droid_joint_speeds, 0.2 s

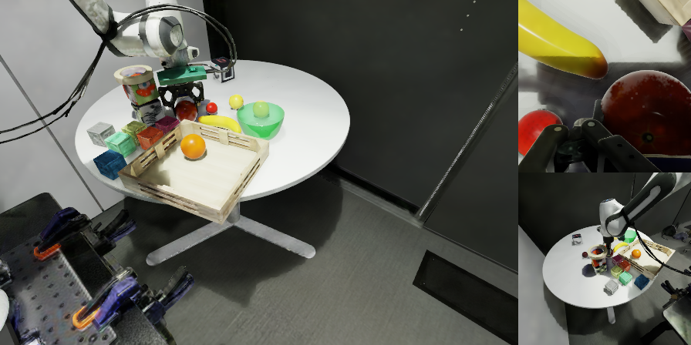R joints 9 55 19 -83 -21 135 -22, 650 294 38, 0 0 -100, -85 52 0, 71. Camera 205 -412 490, 56 48 -68, 64 -77 -1

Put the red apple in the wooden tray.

[-0.14, -0.32, 0.07, -0.26, 0.05, -0.07, -0.06, 0.66]
